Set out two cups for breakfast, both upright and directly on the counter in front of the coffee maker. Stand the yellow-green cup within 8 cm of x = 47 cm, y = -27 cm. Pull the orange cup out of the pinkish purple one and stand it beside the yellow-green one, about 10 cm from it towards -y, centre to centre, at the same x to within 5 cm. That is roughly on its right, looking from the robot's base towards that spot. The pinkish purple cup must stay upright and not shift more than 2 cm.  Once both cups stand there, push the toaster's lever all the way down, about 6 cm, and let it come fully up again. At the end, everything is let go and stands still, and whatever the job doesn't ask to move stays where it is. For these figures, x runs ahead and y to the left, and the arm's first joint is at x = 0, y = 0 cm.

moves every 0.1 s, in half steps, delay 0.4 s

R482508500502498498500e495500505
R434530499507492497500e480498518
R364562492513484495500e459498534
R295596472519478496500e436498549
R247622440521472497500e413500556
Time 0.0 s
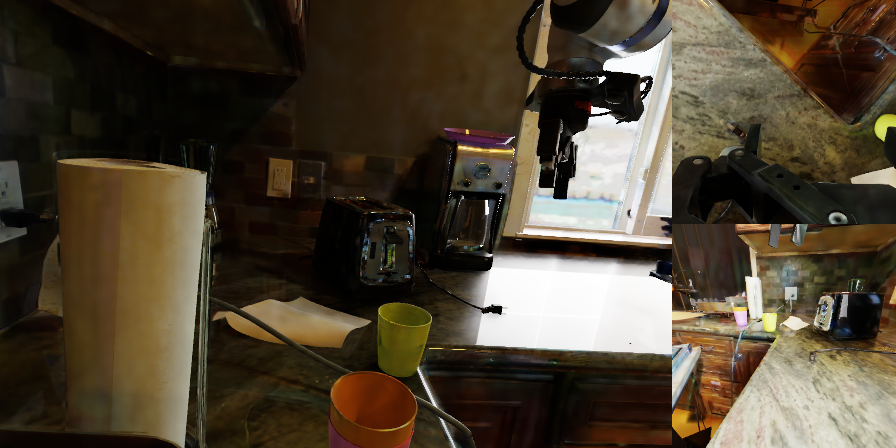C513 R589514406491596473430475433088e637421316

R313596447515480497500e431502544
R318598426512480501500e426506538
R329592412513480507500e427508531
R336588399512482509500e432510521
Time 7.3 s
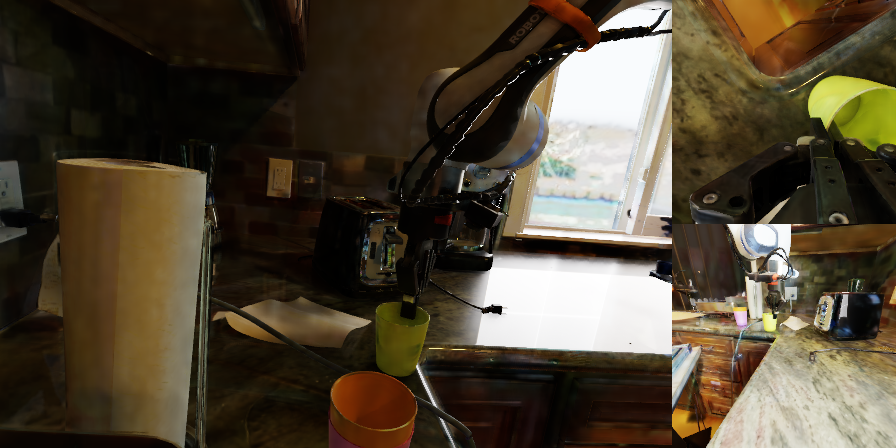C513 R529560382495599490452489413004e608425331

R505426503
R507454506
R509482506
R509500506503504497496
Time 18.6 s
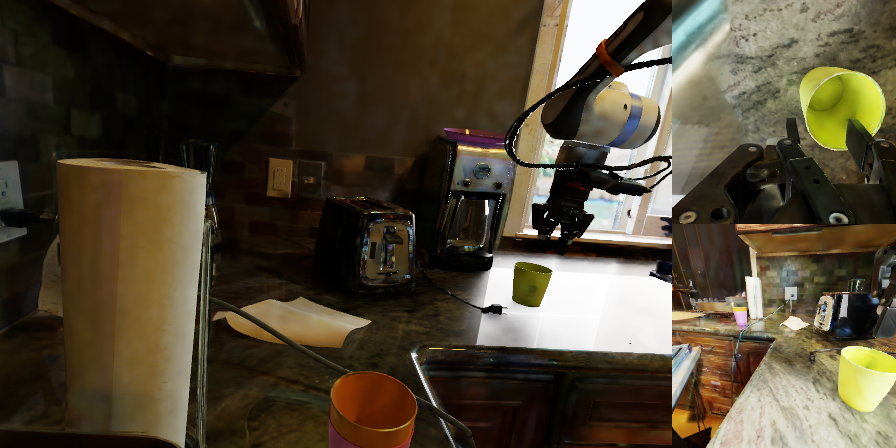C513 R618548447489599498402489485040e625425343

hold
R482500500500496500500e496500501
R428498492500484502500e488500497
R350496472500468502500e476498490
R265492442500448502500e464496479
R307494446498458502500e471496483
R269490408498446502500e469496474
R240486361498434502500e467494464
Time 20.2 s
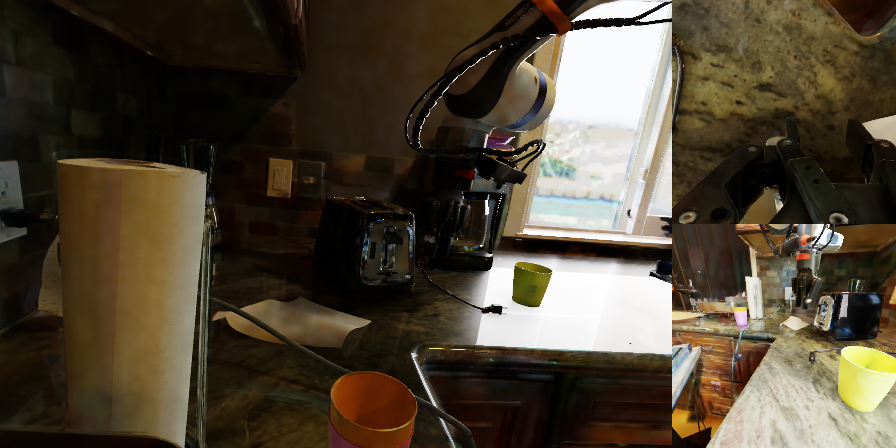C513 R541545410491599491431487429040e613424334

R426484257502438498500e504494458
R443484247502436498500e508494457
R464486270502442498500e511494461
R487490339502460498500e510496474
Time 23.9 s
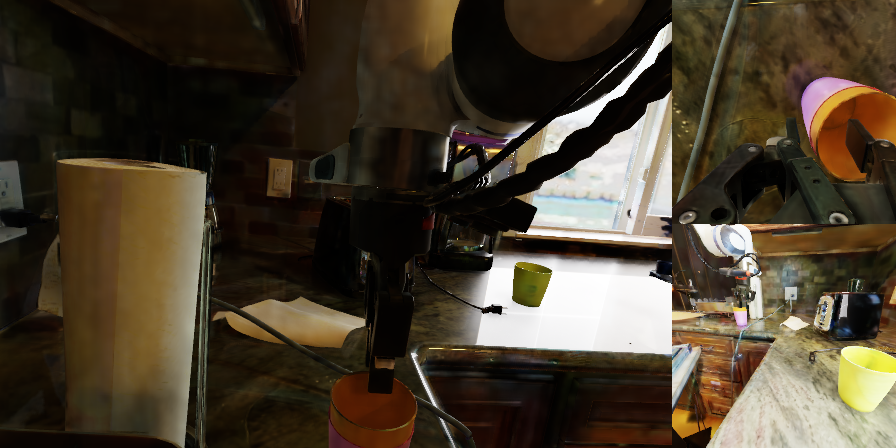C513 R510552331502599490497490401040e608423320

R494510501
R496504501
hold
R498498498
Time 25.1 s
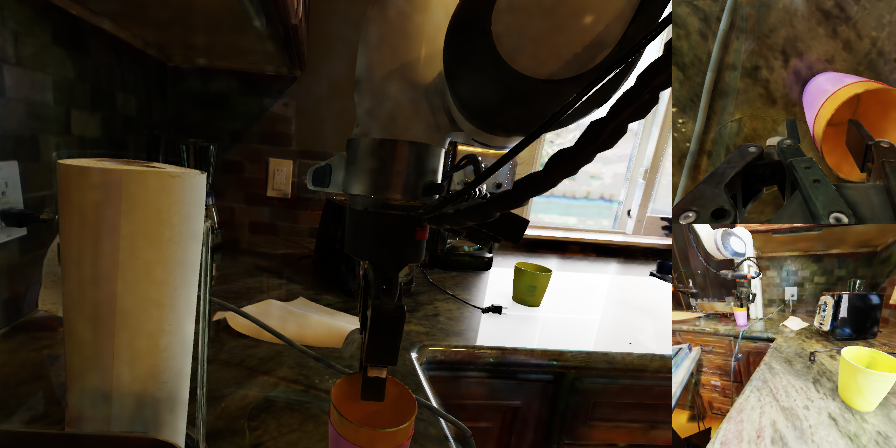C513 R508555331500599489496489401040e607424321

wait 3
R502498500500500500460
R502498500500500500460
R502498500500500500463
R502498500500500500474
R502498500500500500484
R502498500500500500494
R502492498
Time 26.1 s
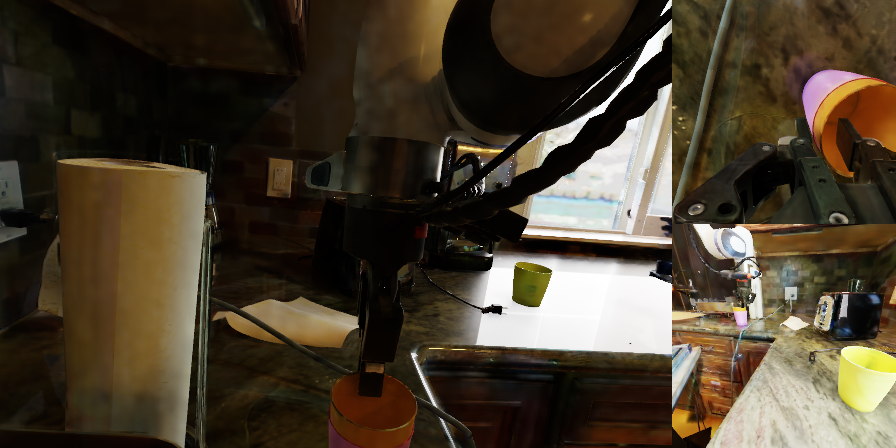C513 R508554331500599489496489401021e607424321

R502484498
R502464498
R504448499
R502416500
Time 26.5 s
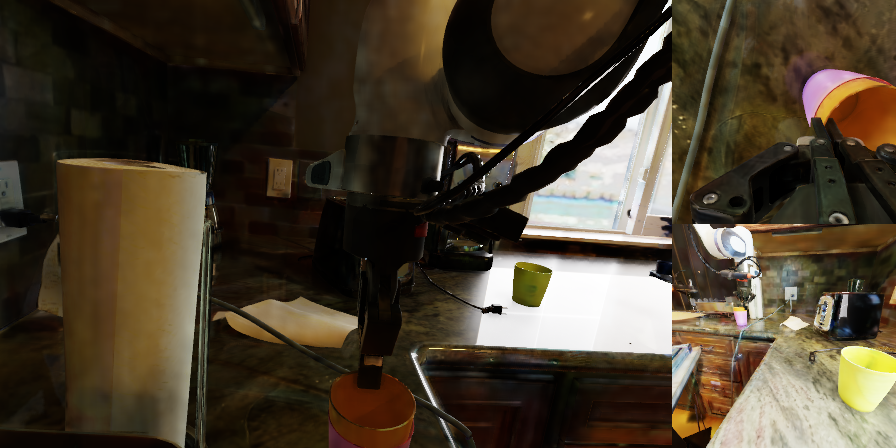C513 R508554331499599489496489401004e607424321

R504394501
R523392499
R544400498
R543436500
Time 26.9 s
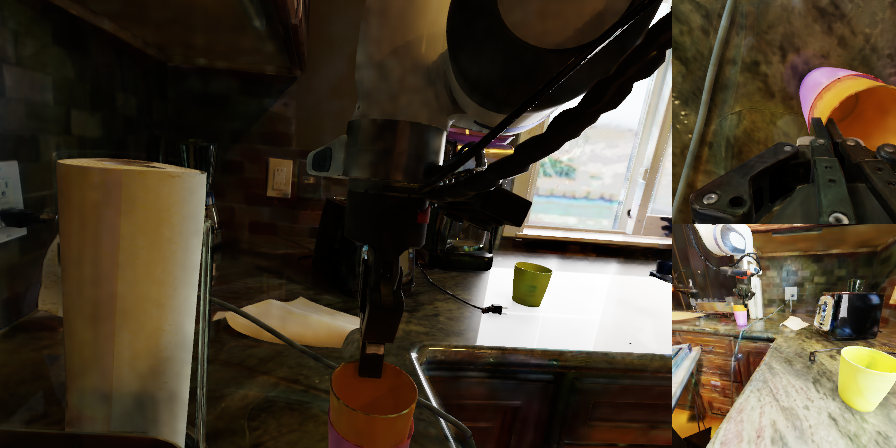C513 R508550331499599489497489401004e610423320

R533466501
R523494505503504497496
R515508506503504497496
R511512507503504497496
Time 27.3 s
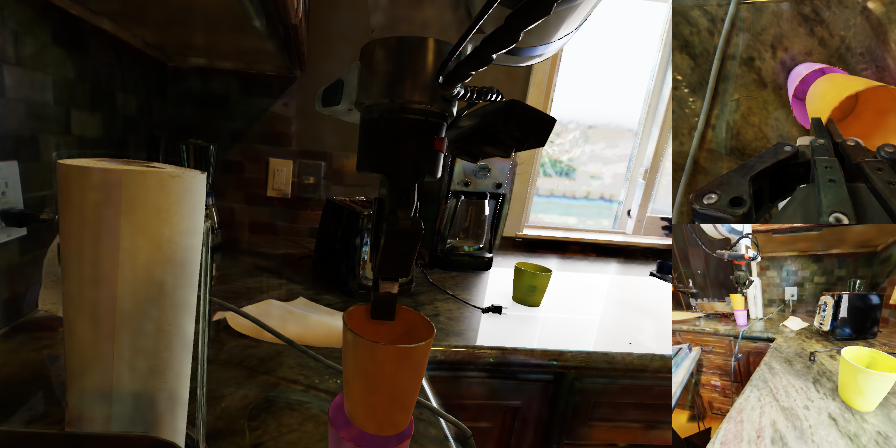C513 R510534330499599487498487401004e619421318

R509510506503504497496
R506508508
R503504507
R501502504
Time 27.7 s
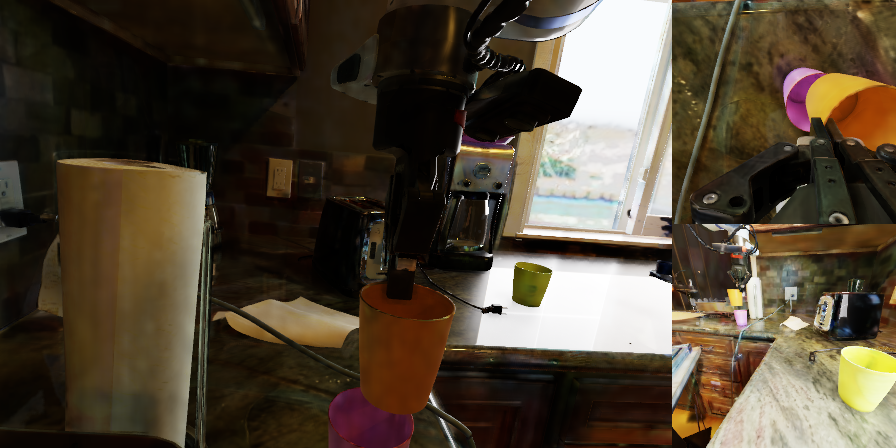C513 R512531329499599487498487401004e623421318

hold
hold
hold
hold
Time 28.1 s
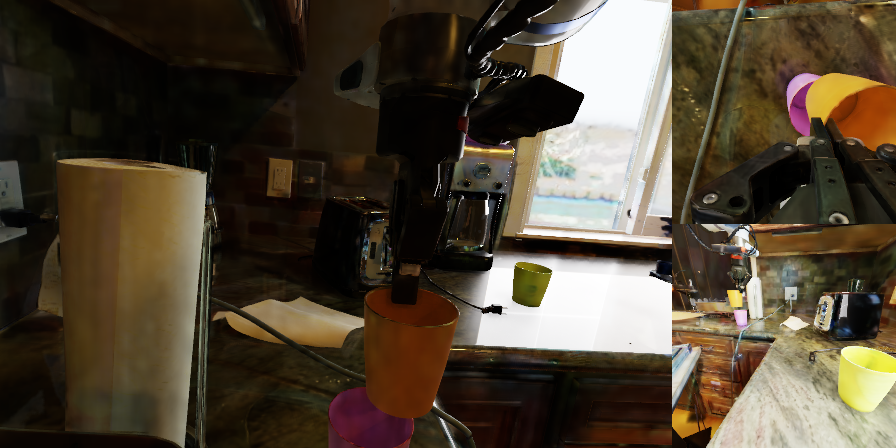C513 R514532330500599488496488401004e623421318

R498500508e498500502
R497500532500506500496e495500503
R499500569500514500496e488500506
R500498615500524500496e481502510
R508498662500534500496e474502517
R517498703500542500496e468504525
R535500734500546500496e461506534
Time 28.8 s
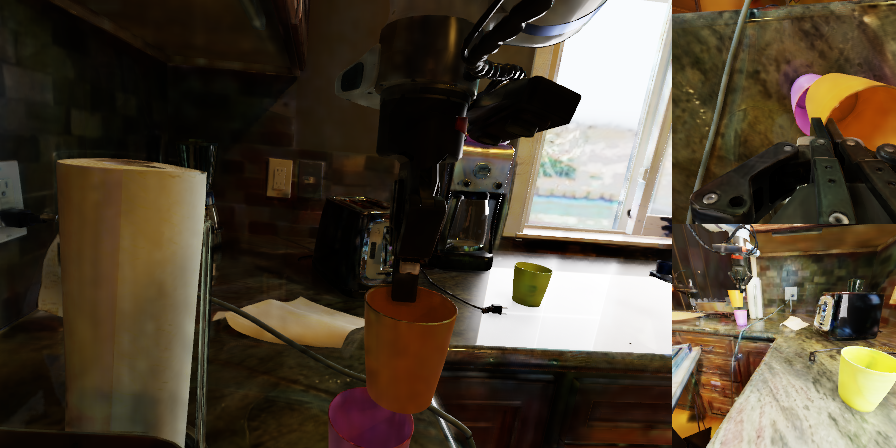C513 R514532332500599489494489401004e623421318

R560502758498550500496e457508544
R590502771498554500496e459510552
R567502692498536500496e465508543
R591502693496538499496e472510551
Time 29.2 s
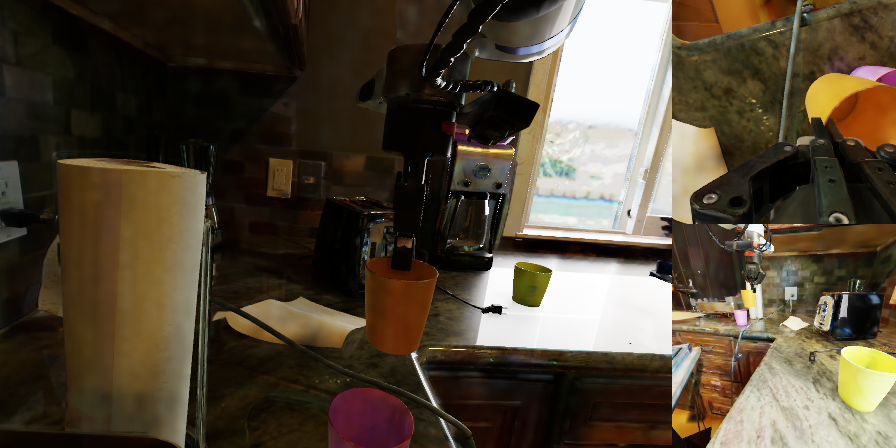C513 R518531356497599490475489404004e623421320

R622502700496544499496e479512557
R671502730496554499496e487514567
R637502675496538499496e489512555
R664504671496540499496e495514558
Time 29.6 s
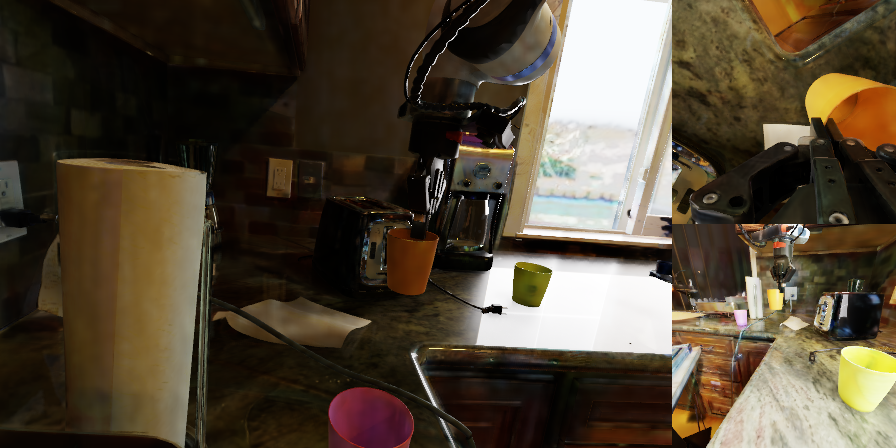C513 R532531394494599492449490415004e620422325

R685504659496542499496e502514562
R729504665498550500496e515516567
R673504622498534502496e512514554
R687504606497536503496e522516556
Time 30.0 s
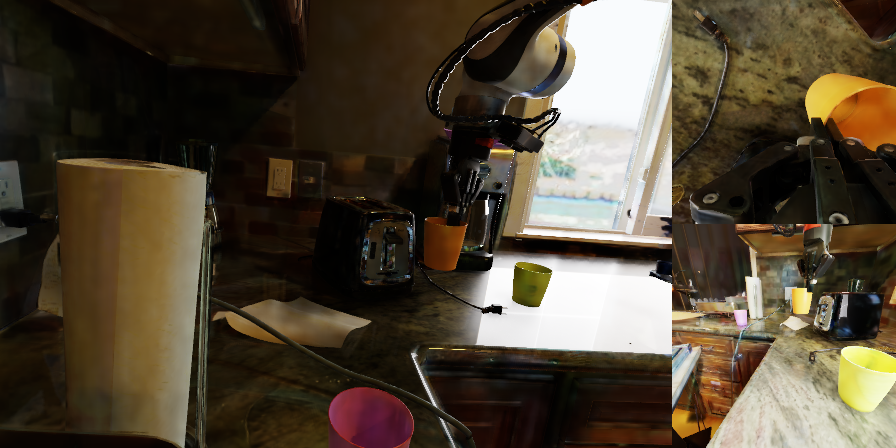C513 R557532424492599493428490431004e620423332

R691504591497536503496e531516554
R709504583497538503496e537516554
R712504569497536505496e541518553
R685504551497530505496e539516546
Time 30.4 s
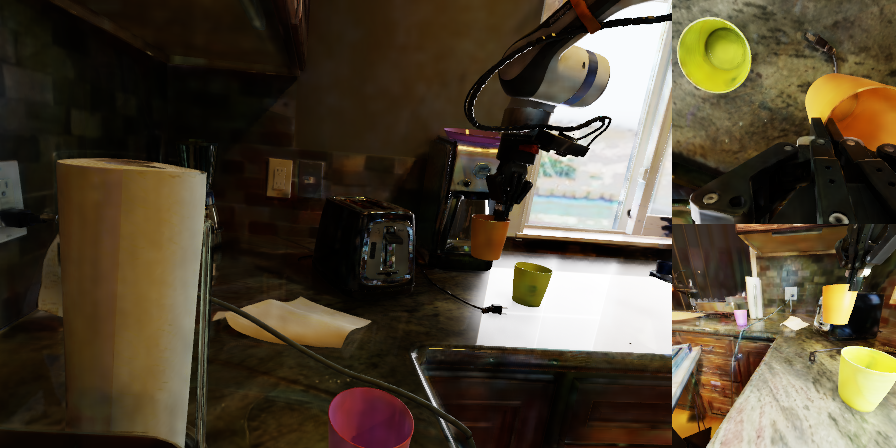C513 R589532445492600496413491451004e623424338

R638504536497522505496e532514538
R578504526499512506496e522512530
R526502520499504506496e511510523
R496502518
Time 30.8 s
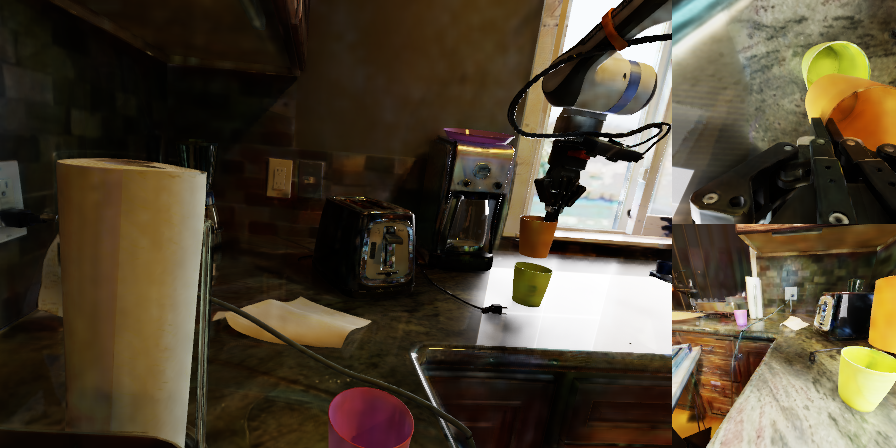C513 R619532454492600498405491470004e627425343

R484500515499496506496
R485500513499496506496
R489500512499496506496
R491500512
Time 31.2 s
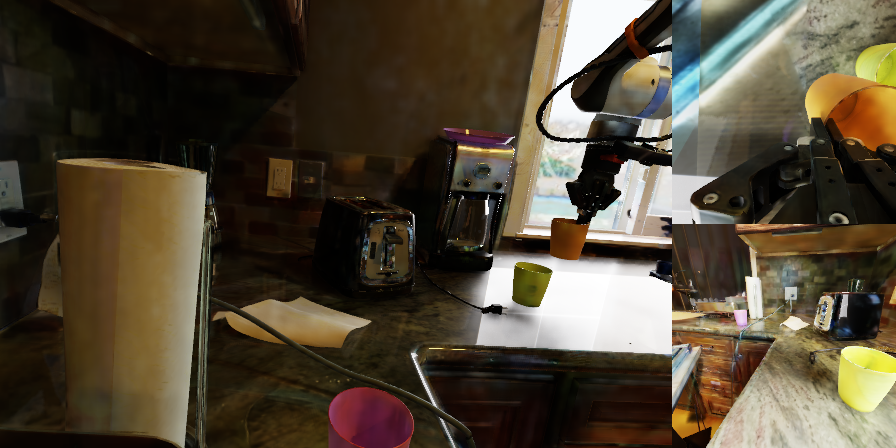C513 R639533457491600498402491482004e631426346

R491500512
R496502509
R499502506
hold
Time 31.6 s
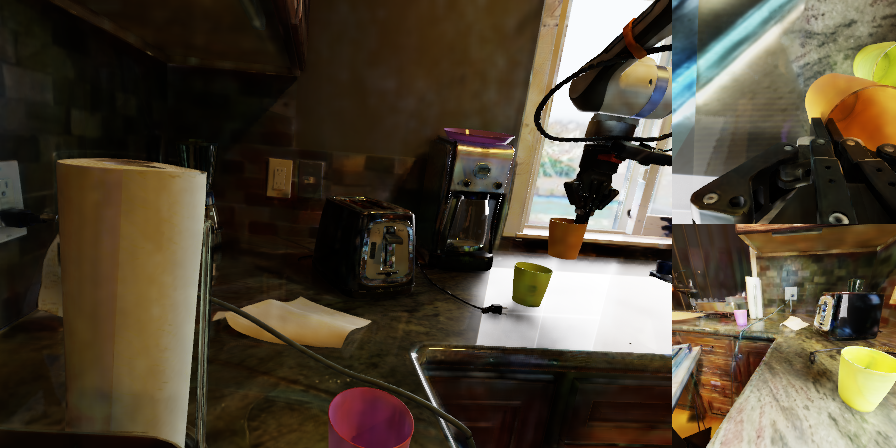C513 R638533458491600498402491481004e631426346

hold
hold
R498498498
R499498496
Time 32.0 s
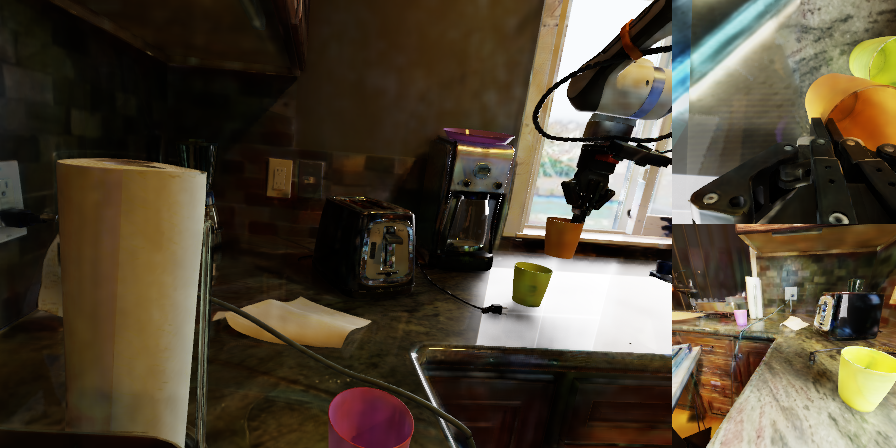C513 R638533459489599498403489480004e632427348

R499498496
R501498496
R501498496
R501498496
R501518506
R501538515
R499558520
R500572529
R501582531
R501584531
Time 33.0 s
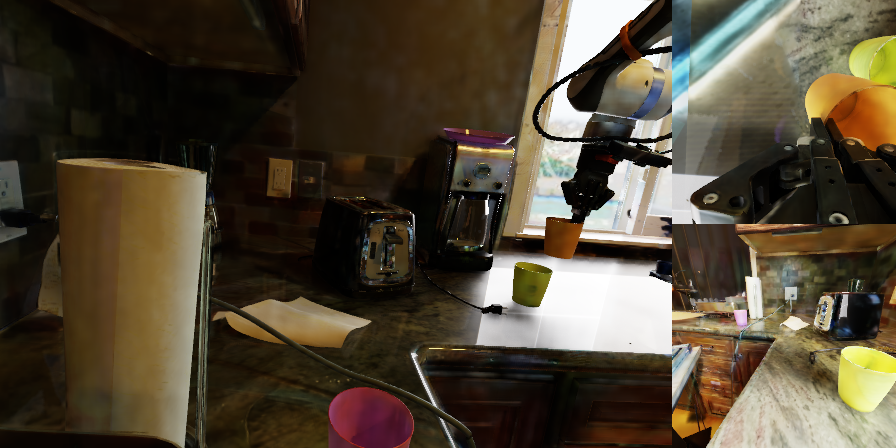C513 R638533459489599497403488480004e632428349

R501578525
R499568520
R498556516
R499538514
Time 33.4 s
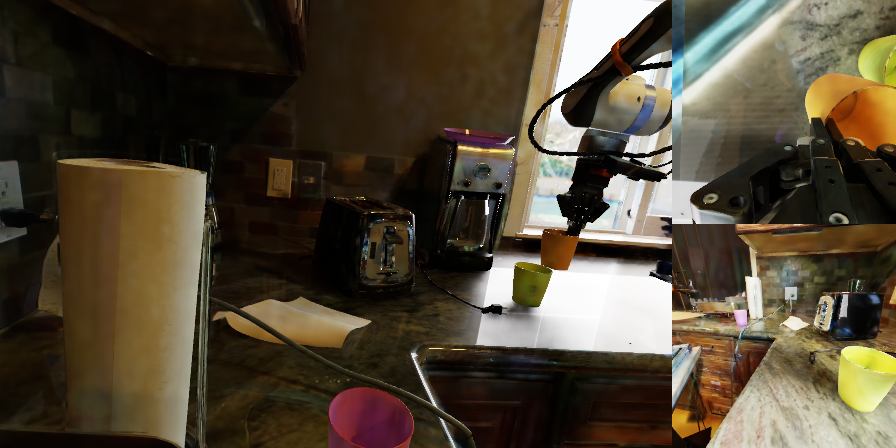C513 R638542461489599496403488480004e632430353

R500532510
R500528510
R498528508
R498530508
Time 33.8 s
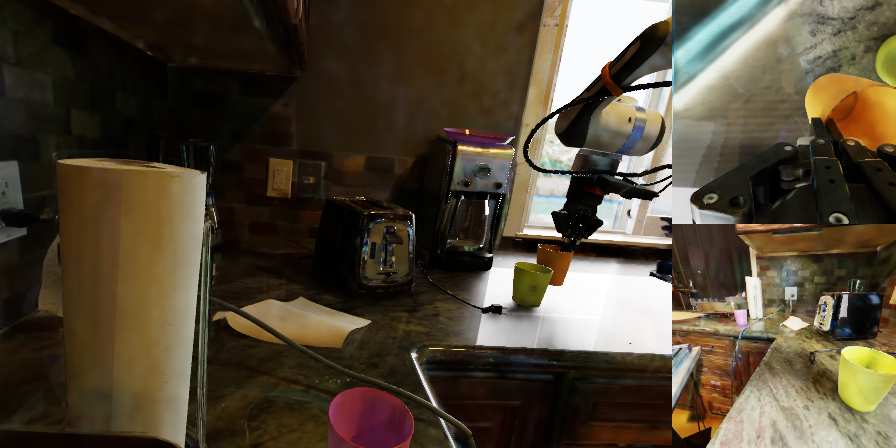C513 R638551462489599496403488480004e633433358

R499532506
R499528506
R499526504
R499524504
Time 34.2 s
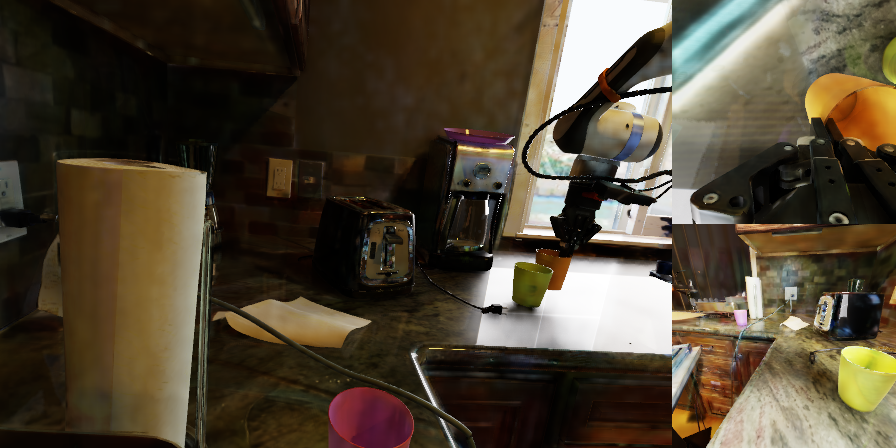C513 R638554463488599496403488480004e633434360

R499520504
R499516504
R499514504
R499512504
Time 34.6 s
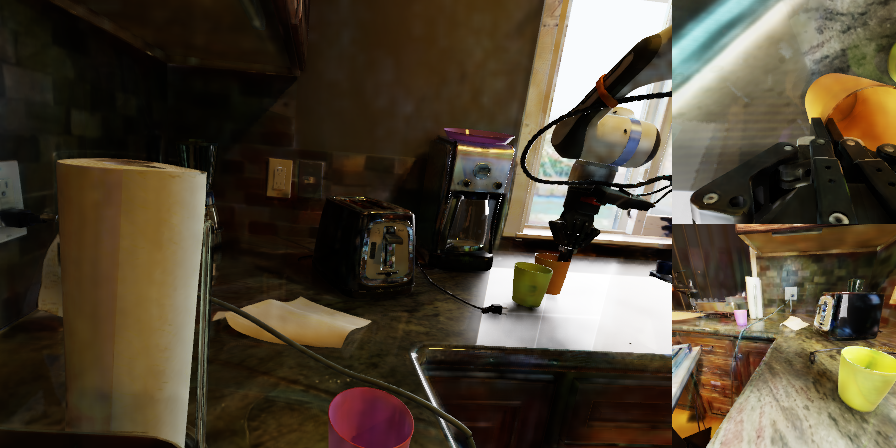C513 R638557463488599496403488480004e633434361

R498510502
R498508502
R498504500
hold
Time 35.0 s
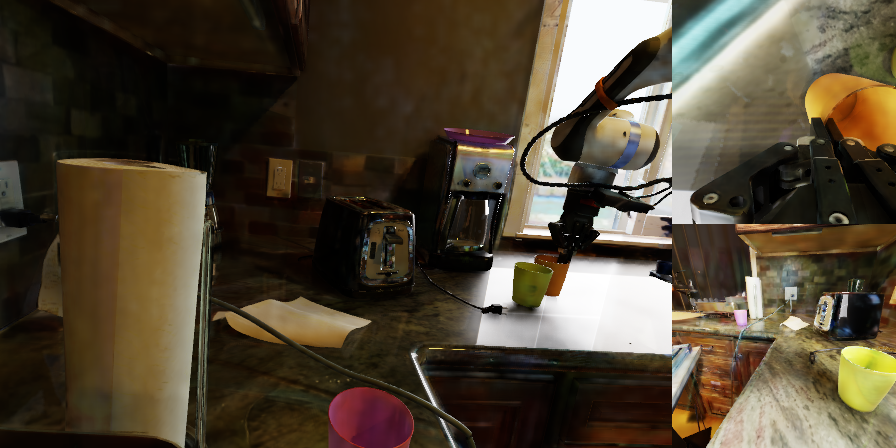C513 R638558463489599496403488480004e633435362

hold
hold
R500502500500500498524
R500500500500500498524
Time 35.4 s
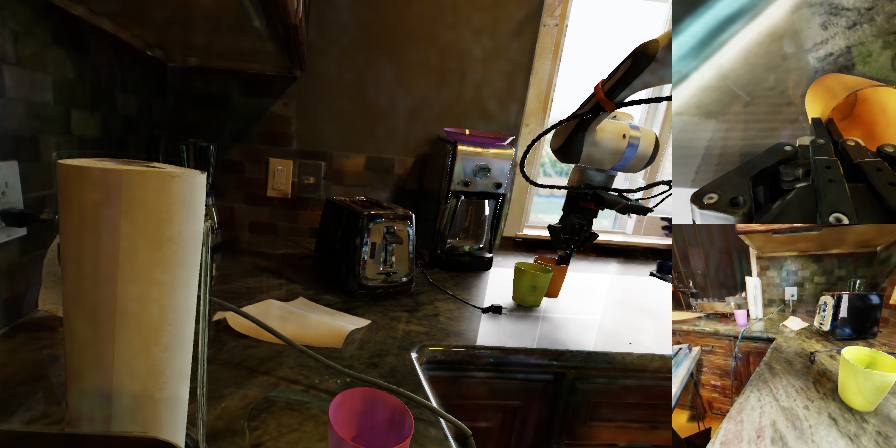C513 R638559464489599498403488480004e633435362

R498492498500500500522
R500482500498500500512
R500454500
R500426500500500500500
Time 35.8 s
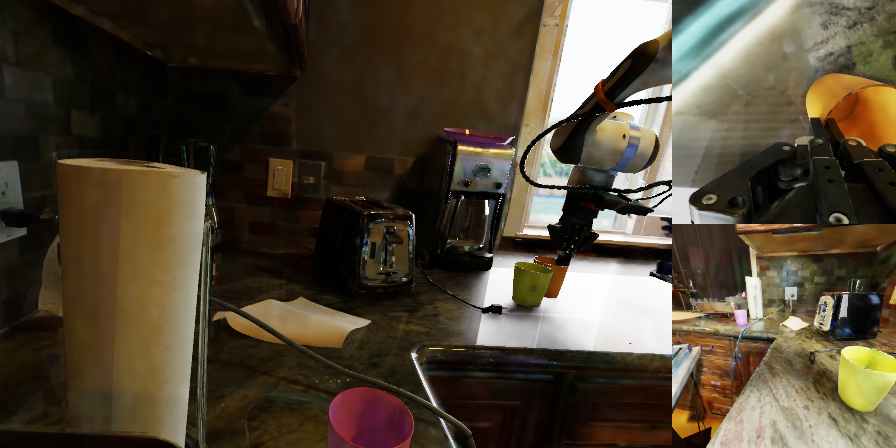C513 R638559464489599498403489480006e633435362

R489406495502498498500
R476396488504498499500
R452412475504496499500
R434432464504496499500
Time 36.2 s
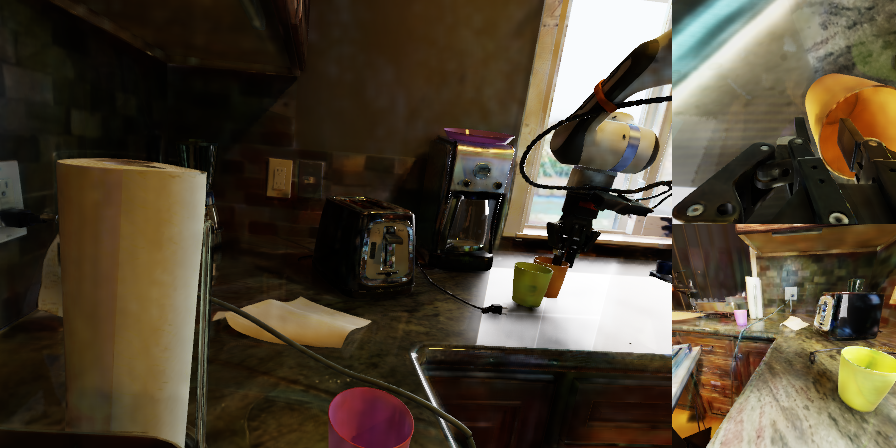C513 R637558464489599498403489480028e633434361

R422454454504498499500
R419464451504500499500
R420468453507500497500
R422468456507500497500
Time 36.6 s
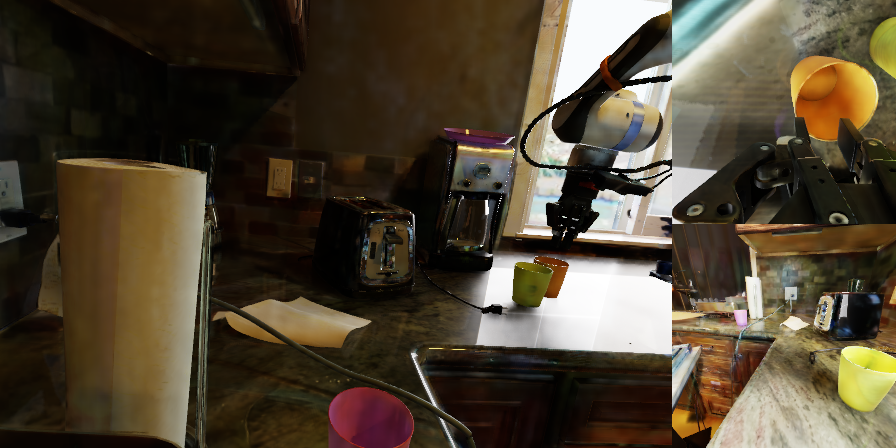C513 R633547465489599502403489477028e632431355

R422468456509500498500
R424468456509502498500
R424468456509502498500
R426466456509502498500
